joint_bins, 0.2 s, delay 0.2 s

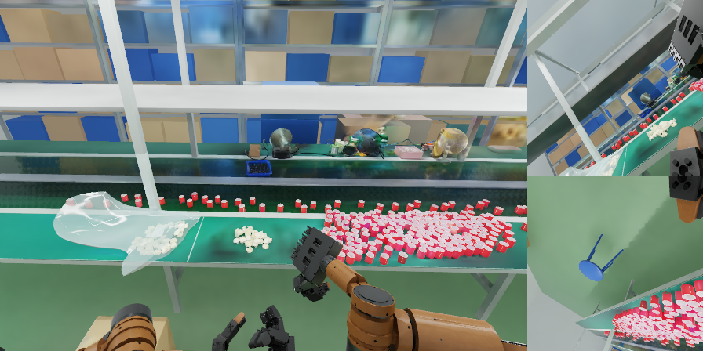R joints 135 -93 31 68 -30 -63 -151, 648 -191 113, 4 -61 -79, -99 9 -12, 47, tips -96 -74 149, -101 -121 151, -78 -140 150, -37 -90 43, -19 -109 35. L joints -100 -87 -59 101 -30 -45 -45, 504 24 131, 99 9 8, 9 -99 6, 47, tips -95 75 148, -102 123 151, -77 140 150, -37 91 43, -18 109 35. Torso joints 529. Base. Camera 90 3 751, 89 0 -45, 0 -100 1

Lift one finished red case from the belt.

128 128 128 128 128 128 128 78 128 128 128 128 128 128 128 128 128 128 128 128 128 128 128 128 128 128 128 128 128 128 78 128 128 128 128 128 128 128 128 128 128 128 128 128 128 128 128 136 129 128
